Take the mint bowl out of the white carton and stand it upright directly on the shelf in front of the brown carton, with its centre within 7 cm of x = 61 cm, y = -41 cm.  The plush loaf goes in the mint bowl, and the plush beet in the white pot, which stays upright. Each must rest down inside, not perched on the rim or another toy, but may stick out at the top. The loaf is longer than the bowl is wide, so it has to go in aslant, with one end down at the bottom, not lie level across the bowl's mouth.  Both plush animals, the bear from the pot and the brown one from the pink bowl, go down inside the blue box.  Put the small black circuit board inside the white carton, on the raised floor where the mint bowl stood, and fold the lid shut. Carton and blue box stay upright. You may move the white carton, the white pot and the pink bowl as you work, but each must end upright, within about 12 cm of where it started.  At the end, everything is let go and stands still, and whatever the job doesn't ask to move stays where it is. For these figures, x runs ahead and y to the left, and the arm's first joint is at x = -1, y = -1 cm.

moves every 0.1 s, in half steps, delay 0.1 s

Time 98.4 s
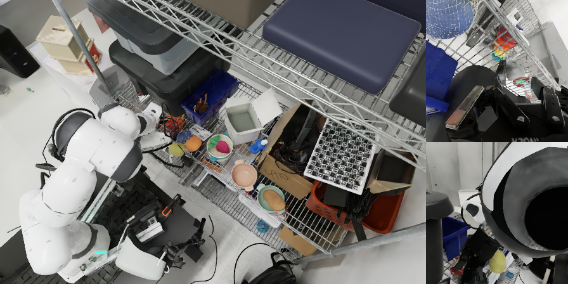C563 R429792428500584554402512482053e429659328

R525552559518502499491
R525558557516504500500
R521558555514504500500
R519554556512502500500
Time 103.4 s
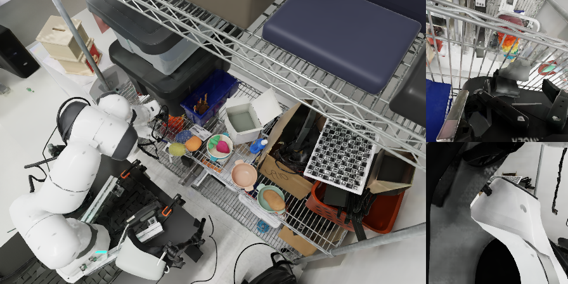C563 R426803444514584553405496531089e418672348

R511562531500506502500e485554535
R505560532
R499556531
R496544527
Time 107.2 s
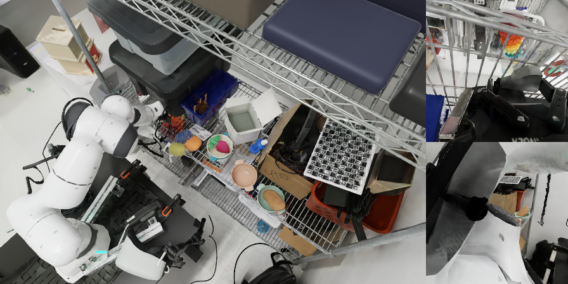C563 R428812449515583553406495534080e416680353

R494498477495516505460
R492498463491526507490e452468514
R489498455489532508490e436460516
R486498452489532508490
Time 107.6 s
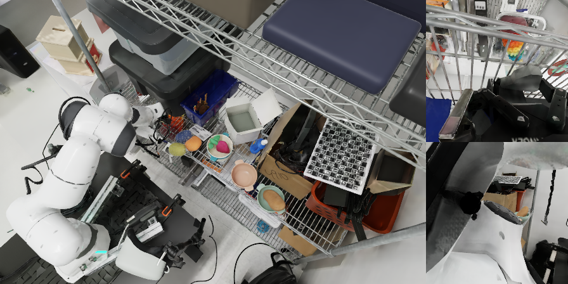C563 R429812446517585550409494541080e413678353

R486498452491532507490
R490498461493526505490
R495498470495520505490e449476510
R495500483497512505490e460482506
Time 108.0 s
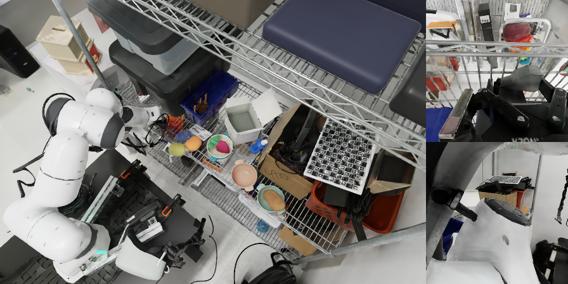C563 R428812439522587543417494555080e406674355

R493500491498506502490
R489500496
R490500500
R490500502
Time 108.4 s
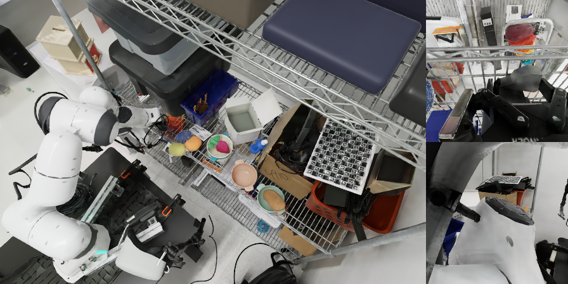C563 R428812437523588541419494559080e402672356

R492500503
R490500504
R492500503
R496500503
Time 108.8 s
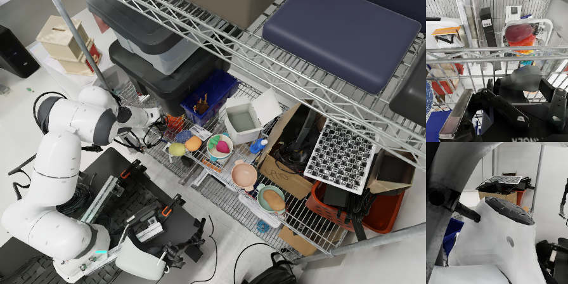C563 R428812437523588541419494559080e402672356

hold
hold
hold
hold
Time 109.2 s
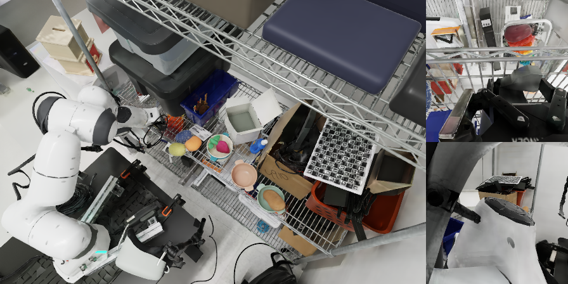C563 R427812437523588541419494558080e401672356

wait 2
R500500500500500500514
R500500500500500500509
R498486498504498510509
R497474496509496519500
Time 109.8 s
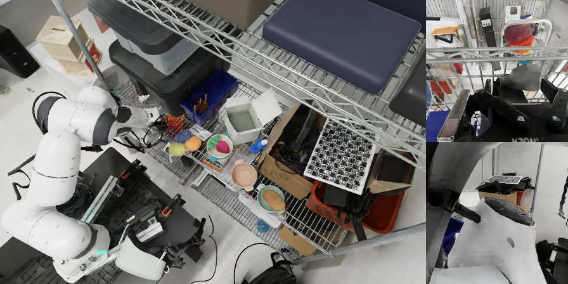C563 R427812438522588542419493558087e403672355

R498458490510482525500
R505448481512470524500
R512442472511454517500
R509440464509440509500e613460383
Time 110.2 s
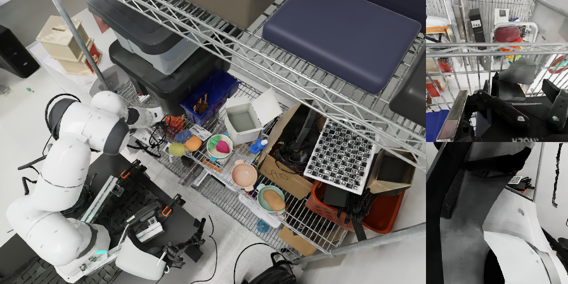C563 R427807437509588547415482549089e415668347

R509444464512430498500
R507446469515424494500
R515452477518424487500
R522456484520424483500
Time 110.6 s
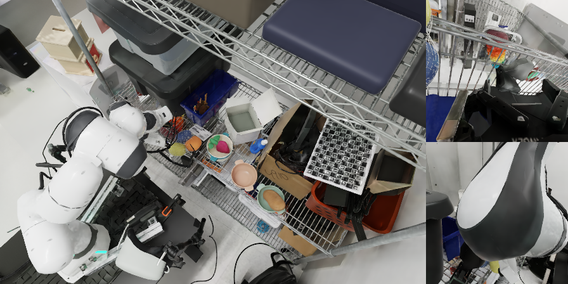C563 R428801432492586551404479520089e429664333

R529460491523430478500
R530462499525434478500e562524415
R530466508525444480500
R530474511524452484500
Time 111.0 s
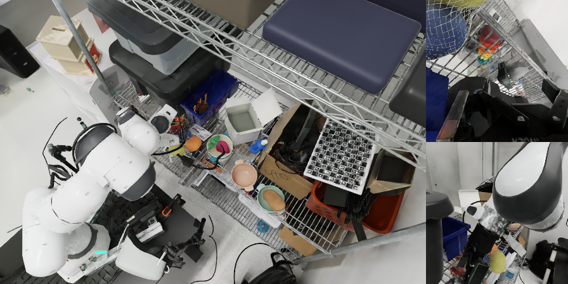C563 R431796427478583551403489477089e438664319

R527478518522466488500
R524480527521474493500
R523480533519484495500
R522480535516490498500
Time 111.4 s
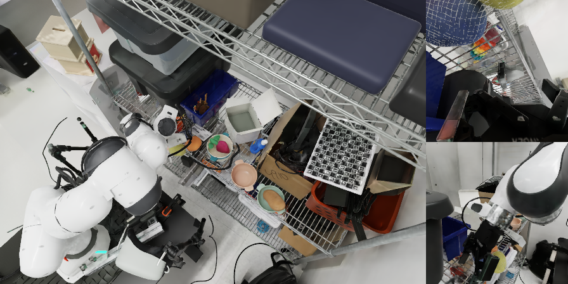C563 R432795424473582551409496458089e443666311

R524482537514496498500
R526482536514500498500
R526482538512500498500
R528482536512502498500
